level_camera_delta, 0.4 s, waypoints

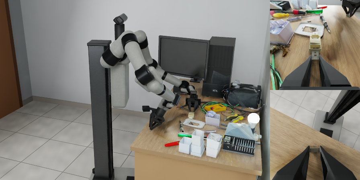R 97 813 1583, -48 88 -6, -12 0 99, 27. L 380 809 1795, -22 50 -84, -97 1 26, 19. Base. Camera 829, 0 34 94, 100 0 0

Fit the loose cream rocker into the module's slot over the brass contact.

R498476505502500501495 L500500500500500500496 B500500500
